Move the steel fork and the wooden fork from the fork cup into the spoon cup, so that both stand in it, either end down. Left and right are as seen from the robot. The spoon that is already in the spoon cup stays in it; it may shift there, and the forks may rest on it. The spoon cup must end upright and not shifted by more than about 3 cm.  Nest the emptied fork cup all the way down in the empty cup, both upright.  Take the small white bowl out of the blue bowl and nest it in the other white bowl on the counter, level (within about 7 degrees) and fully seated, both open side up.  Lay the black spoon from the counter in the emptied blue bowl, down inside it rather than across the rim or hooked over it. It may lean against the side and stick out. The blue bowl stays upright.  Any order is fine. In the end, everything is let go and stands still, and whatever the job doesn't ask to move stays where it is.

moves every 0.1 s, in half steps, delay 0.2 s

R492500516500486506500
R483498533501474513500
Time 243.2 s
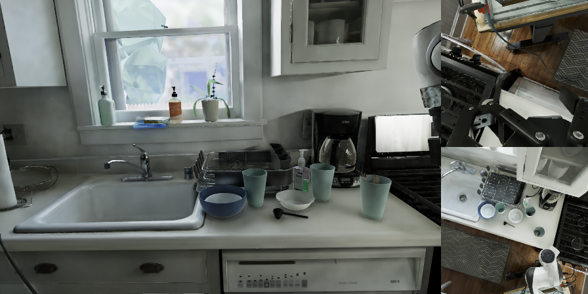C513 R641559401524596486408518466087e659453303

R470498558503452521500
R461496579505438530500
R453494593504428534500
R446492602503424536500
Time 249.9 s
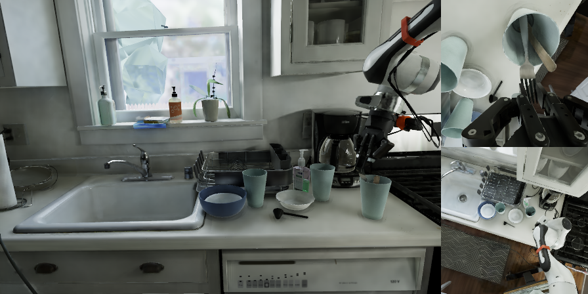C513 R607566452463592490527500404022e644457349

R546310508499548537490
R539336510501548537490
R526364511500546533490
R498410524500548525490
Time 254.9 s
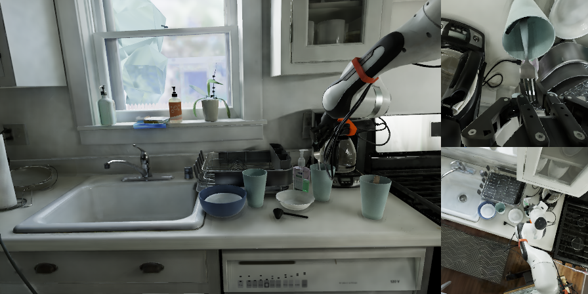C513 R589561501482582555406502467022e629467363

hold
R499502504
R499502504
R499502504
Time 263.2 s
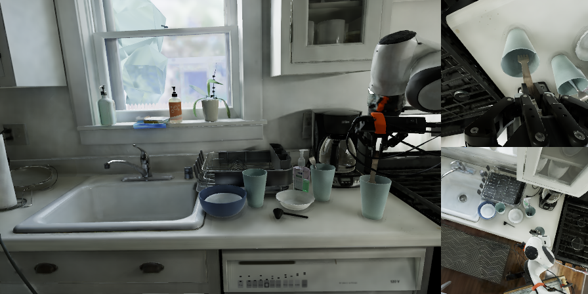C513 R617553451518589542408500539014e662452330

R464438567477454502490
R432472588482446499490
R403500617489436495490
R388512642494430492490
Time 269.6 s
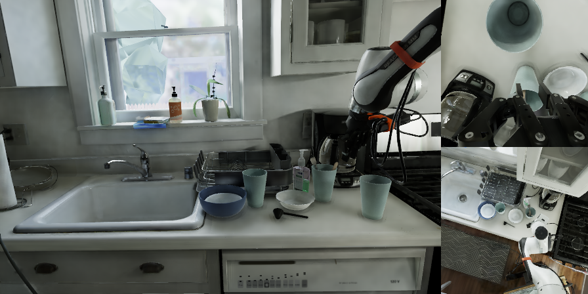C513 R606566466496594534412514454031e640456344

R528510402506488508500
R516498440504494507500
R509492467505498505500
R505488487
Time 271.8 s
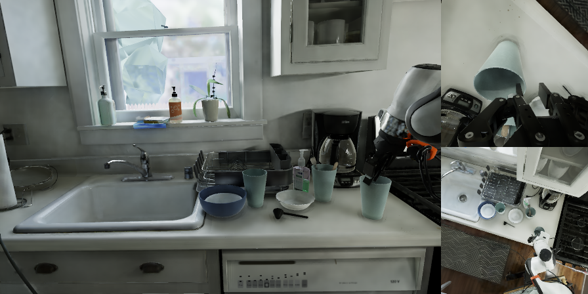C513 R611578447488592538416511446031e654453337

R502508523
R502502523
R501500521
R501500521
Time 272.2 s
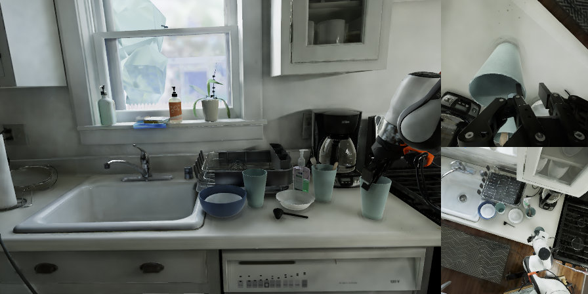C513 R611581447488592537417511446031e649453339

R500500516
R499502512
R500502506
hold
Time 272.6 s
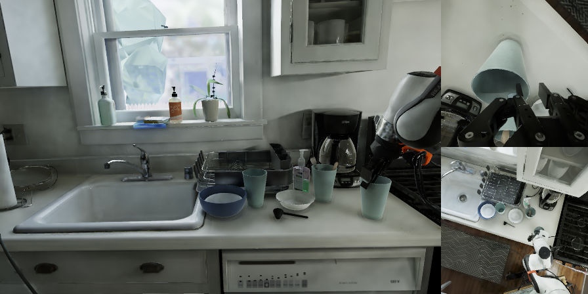C513 R611581450489592538417512446031e648454340

hold
hold
R501500496
R499500496
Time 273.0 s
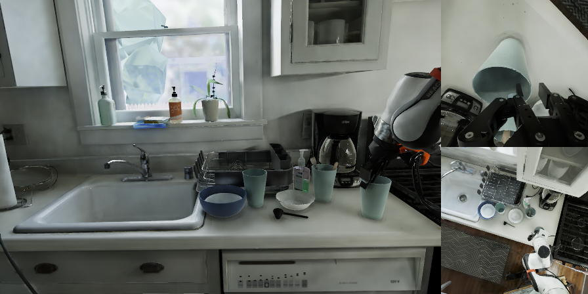C513 R611581451490592538417513446031e647454341

R499500496
R499500496
R499500496
R499500496
R499500496
R499498496498500501468
R499498496498500501468
R499498496498500499471
R499496496500500500481
R497496497500500500490
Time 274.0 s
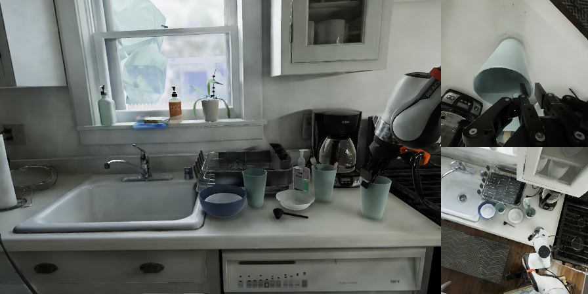C513 R611581451490592538417513446014e647454341

R497496497
R494466498
R492436500
R475406510
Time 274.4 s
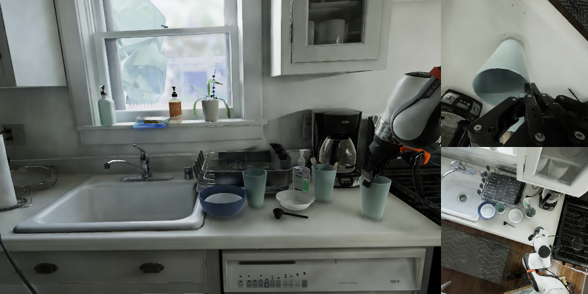C513 R611581450490592537417513445004e649453340

R462384519
R425384534501500502496
R396392543
R368406552
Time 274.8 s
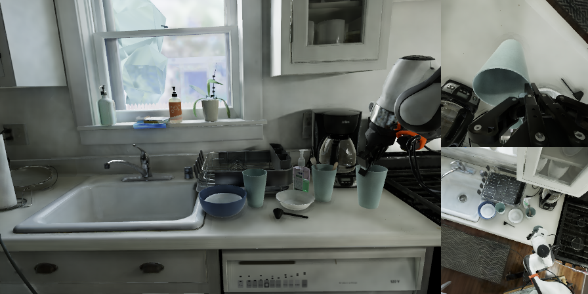C513 R606569451489592537417512445004e654453336

R349420558
R334436564499502498496
R330450571
R326464579500500494496
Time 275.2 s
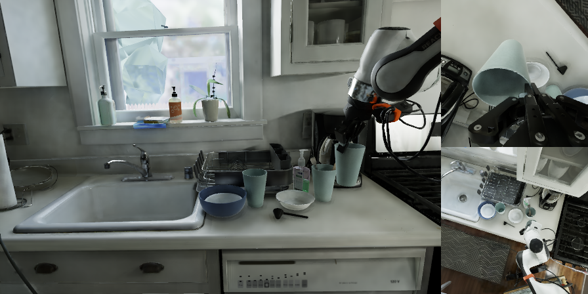C513 R588552455486592537418510443004e652453336

R323476584502500492496
R318490587502498492496
R316500588502498492496
R316512588502498494496
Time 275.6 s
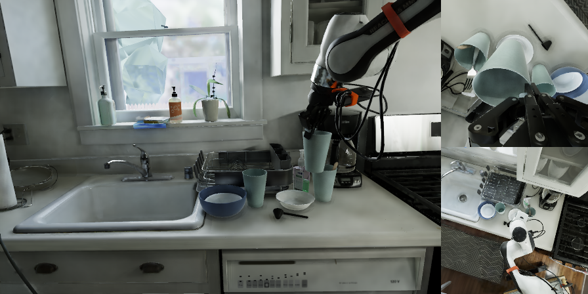C513 R561542463486592537418510443004e633457342

R318522589502496494496
R337530586
R353534581
R380534572
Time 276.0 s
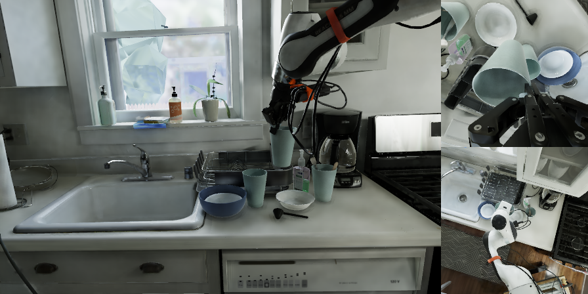C513 R539540469486592537419511442004e617465348

R401532563
R432530548
R455528538
R472526528
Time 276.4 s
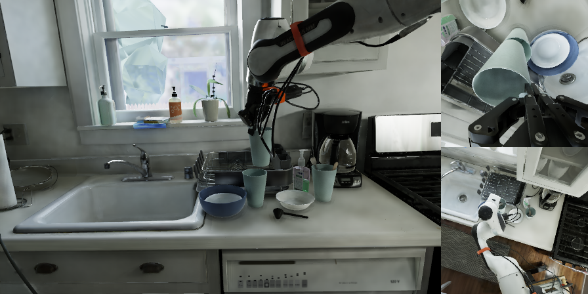C513 R524542476488592537420513441004e605476356

R480524522
R483524516
R484524514
R484522512
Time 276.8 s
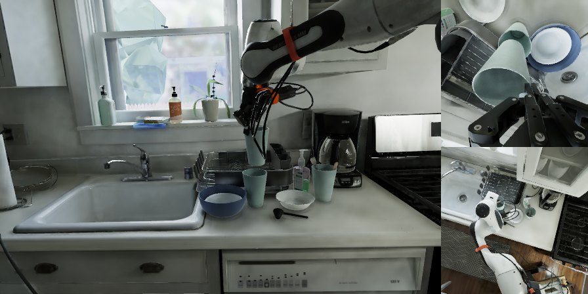C513 R521542478488592538420514441004e603480359

R489516510
R492508506
hold
R501494498
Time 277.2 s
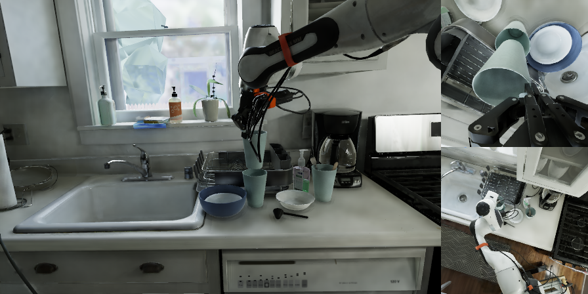C513 R519545480488592537420513442004e601483361

R503494497
R503496497
R505498495
R505498495
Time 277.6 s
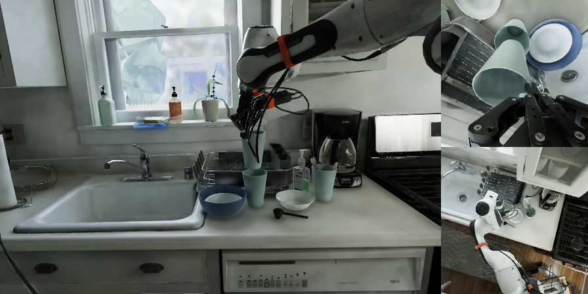C513 R519545480487592537420513442004e601484361

R503498495
R503498495
R503498495
R503500495
R503500495
R503502497
R504530493
R503558488501500498496
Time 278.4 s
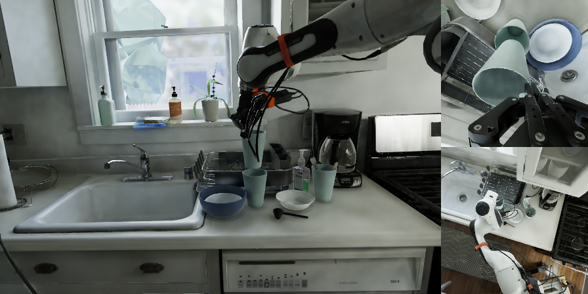C513 R519545480487592537420513442004e601484361

R501590490
R497612495
R496618501
R497618505506500500496
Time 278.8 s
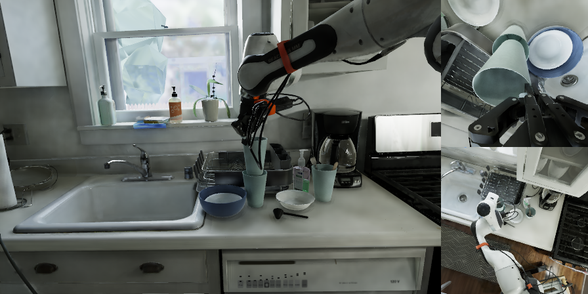C513 R520553478488593535420512442004e601484361

R496600509508500500496
R495584511508500500496
R493560513508500502496
R493544513506500502496
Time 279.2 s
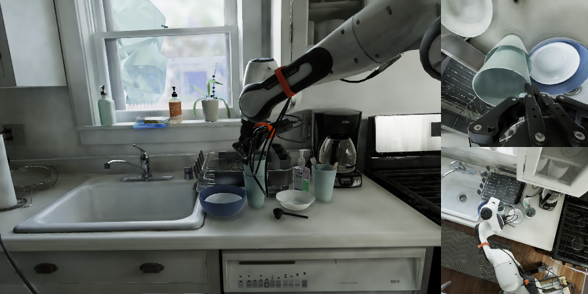C513 R520569477489593535420512442004e599486361

R492526514506498502496
R492516514506498502496
R492510514506498502496
R494508515506500502496
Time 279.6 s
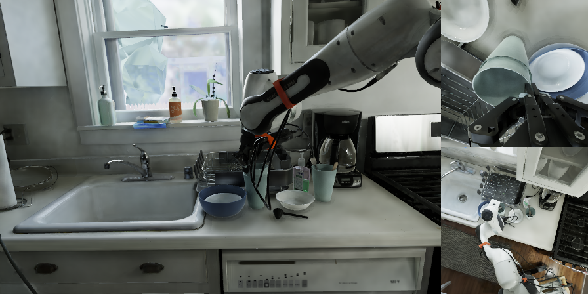C513 R520575477489593535420513442004e598488362

R494508515506500502496
R494508515506500502496
R494508515506500502496
R495506511
R498504508
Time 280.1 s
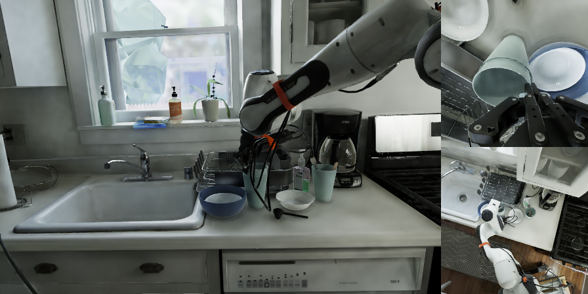C513 R520576478489593536420513442004e597488362

R500504506
R501504504
R501504504
R501504502
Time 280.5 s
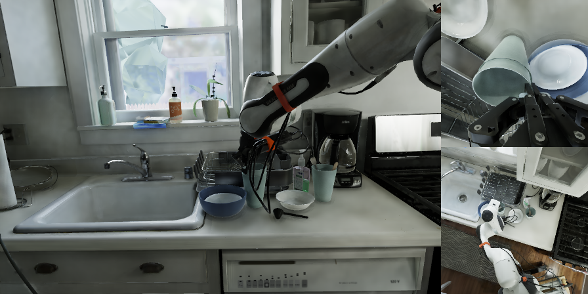C513 R519576478488592537420513442004e597489362

R501504502
R501502502
R501502502
R501502502
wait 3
R502502501500500500529
R502502501500500500529
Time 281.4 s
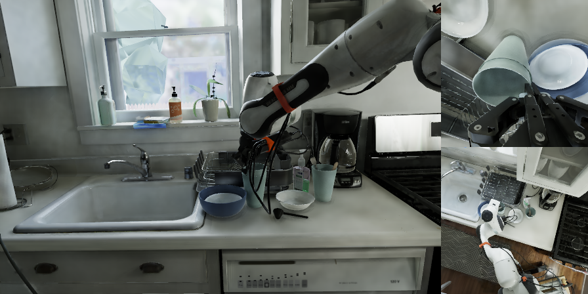C513 R519576479488592538420514442004e597489362

R502500501500500500528
R498492499500498500518
R497458489499498502509
R499430479
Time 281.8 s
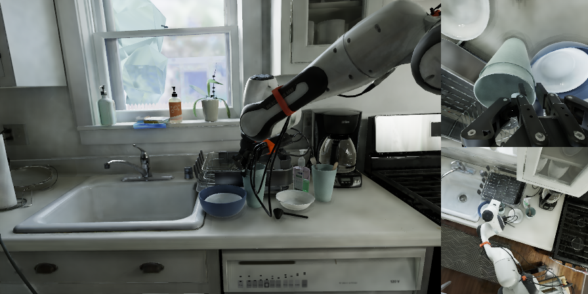C513 R520578479489592538420514442028e597490363

R494422467497500503500
R488424458492504506500
R455464449483510516500
R422502449475516524500
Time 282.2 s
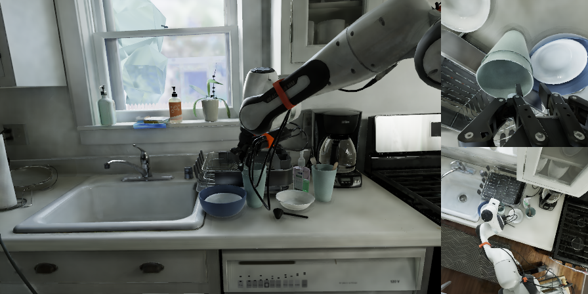C513 R518571479487591539419513442032e598488362

R389548450468520535500
R366580459464522542500
R371594472467520539500
R380594483470518536500
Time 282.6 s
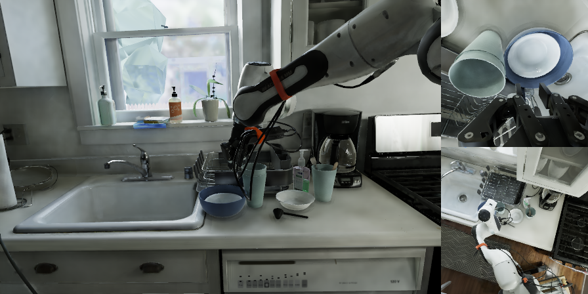C513 R507571473478592532415498448032e597489363

R401574493477514531500
R414554496483512526500
R438526498489508520500
R457504499494504515500
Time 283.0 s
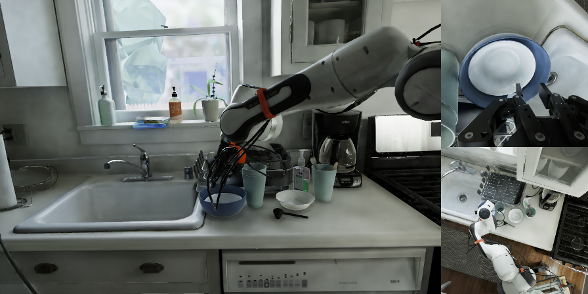C513 R493586469467592522412479458032e593502368

R469492498495502511500
R476486496496500509500
R479488492496500507500
R482492491496500507500
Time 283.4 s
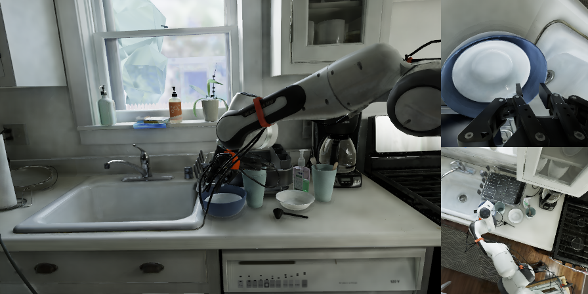C513 R489589470464591522412474460032e592508371

R486496490497500505500
R492498492
R497500495
hold
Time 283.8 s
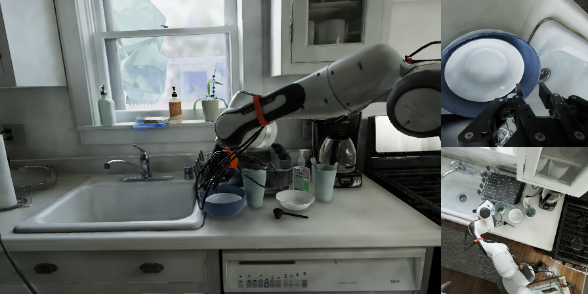C513 R487587469461590521412471462032e592509371

hold
hold
R500520500
R500542500
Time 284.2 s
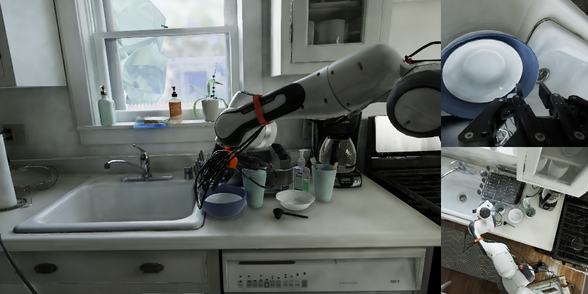C513 R487587469461590520412470462032e592509371

R498556501
R495560503
R495552505
R494544507
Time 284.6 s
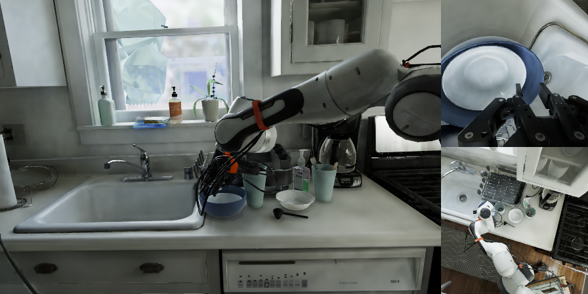C513 R487594468462590519412471461032e591511371

R496532507
R497526510
R502522509
R504520507
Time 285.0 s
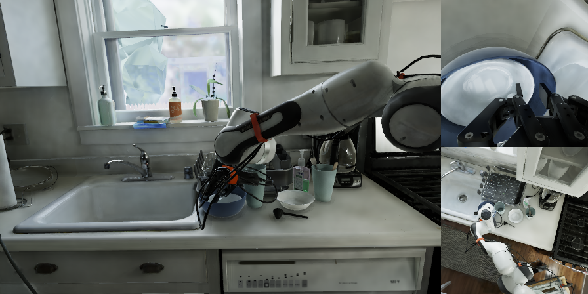C513 R487601468462590519412471461032e591515372

R504512507
R503506505
R501500504
hold
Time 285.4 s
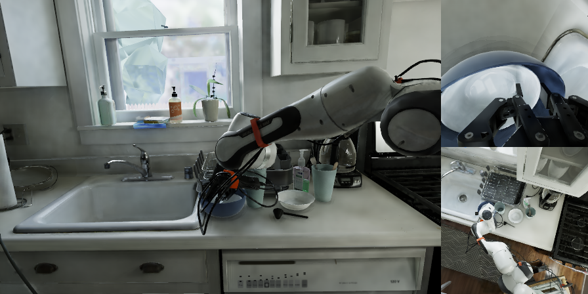C513 R487604469462590520412471461032e591517372

hold
hold
hold
hold
hold
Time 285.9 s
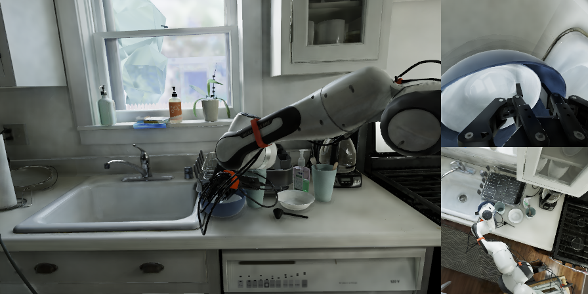C513 R487603469461590520413471461032e591517372

hold
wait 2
R502500499498500499467
R502500499498500499467
R502500499499500498470
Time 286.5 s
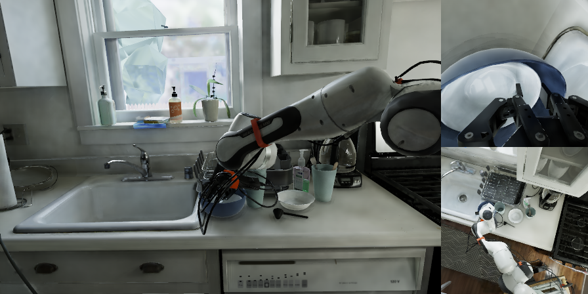C513 R487603469461590520413470461031e591517372

R502500499501500498479
R501484496499500498481
R497468495499500498481
R499442496501498498481
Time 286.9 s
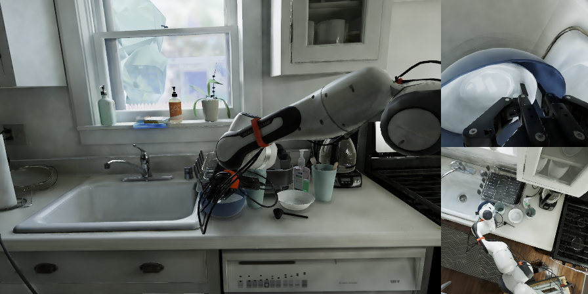C513 R487603469460590520413470461019e591517372

R503424497499498496490
R514406502505496487484
R527396507510494478487
R529386501522488462490
